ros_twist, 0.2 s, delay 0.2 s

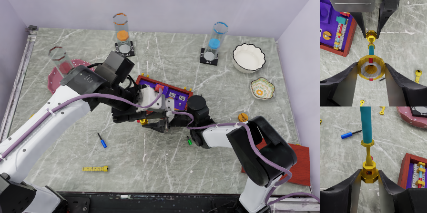R 287 29 80, 1 99 -12, 100 0 8, 26. L 276 66 194, 6 -53 -85, -100 -1 -7, 43. Camera 11 12 851, 40 -4 -92, 1 -100 5

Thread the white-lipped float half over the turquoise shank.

right_twist: {linear: {x: 0.000, y: 0.000, z: 0.000}, angular: {x: 0.00, y: 0.00, z: 0.00}}
right_gripper: {position: 0.011}
left_twist: {linear: {x: 0.001, y: 0.004, z: -0.017}, angular: {x: -0.04, y: -0.03, z: 0.05}}
left_gripper: {position: 0.029}
